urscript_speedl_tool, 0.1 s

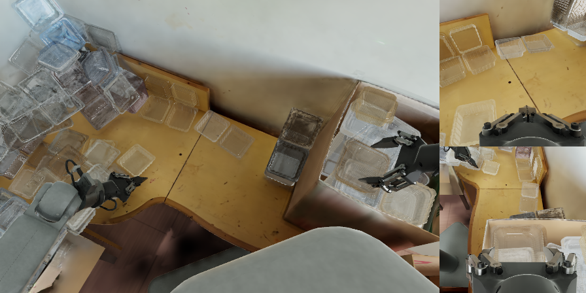R 319 645 268, -42 86 29, 46 -7 89, 85. L -234 962 346, 57 67 48, 64 0 -76, 0. Camera 1080, 0 90 43, 100 0 0

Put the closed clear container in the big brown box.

speedl(in_tool([-0.021, 0.001, 0.020, 0.02, -0.13, 0.04]), a=5) # right
rq_move(20) # right
speedl(in_tool([0.000, 0.000, 0.000, 0.00, 0.00, 0.00]), a=5) # left
rq_move(255) # left
